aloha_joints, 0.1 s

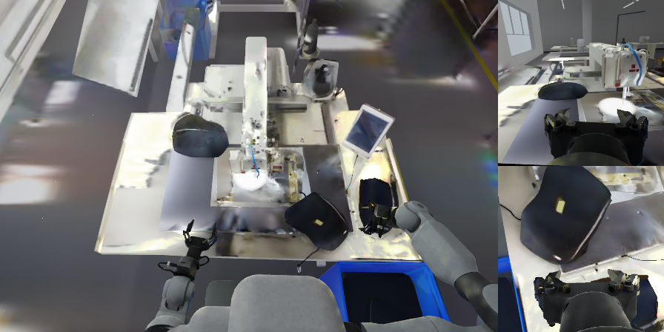R joints 65 12 -126 91 29 -7 -43, 468 -445 131, 28 21 -94, 95 -21 24, 89. L joints 98 -74 -33 -129 -11 18 1, 414 205 210, 95 -15 -27, -16 -99 0, 89. Camera 48 6 1350, 48 2 -88, 2 -100 -1
[1.710, -1.295, -0.577, -2.256, -0.189, 0.308, 0.022, 1.00, 1.140, 0.202, -2.201, 1.585, 0.504, -0.129, -0.748, 1.00]

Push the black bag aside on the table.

[1.710, -1.295, -0.577, -2.256, -0.189, 0.308, 0.022, 1.00, 1.013, 0.407, -2.204, 1.494, 0.504, -0.092, -0.742, 1.00]
